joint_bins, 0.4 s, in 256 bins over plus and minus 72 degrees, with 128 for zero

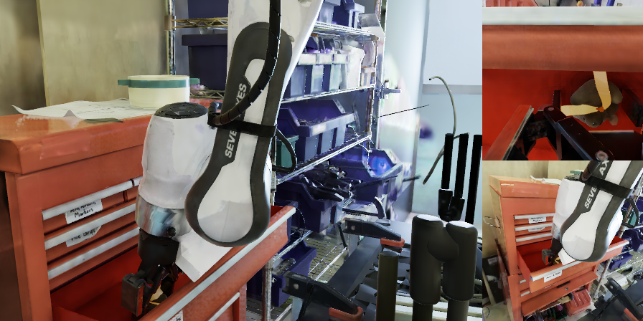R joints 33 50 -13 -118 -3 180 22, 584 179 26, 28 -7 -96, -9 99 -10, 64. Camera 109 651 418, 53 -82 -22, -84 -54 0

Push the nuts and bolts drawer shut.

128 127 128 127 128 129 128 209
